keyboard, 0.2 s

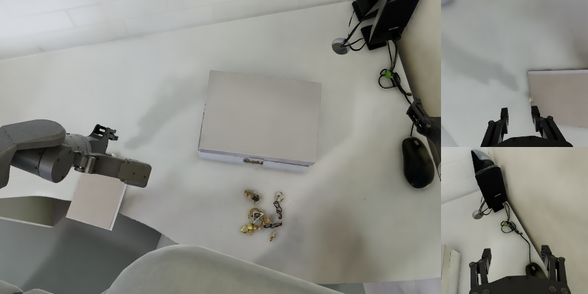R 368 692 241, 16 57 81, 98 1 -21, 72. L -228 866 221, 16 95 29, -33 32 -89, 35. Camera 917, 0 97 25, 100 0 0

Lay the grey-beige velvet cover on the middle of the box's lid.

L> a14 r3 s39 i7 e5 l6
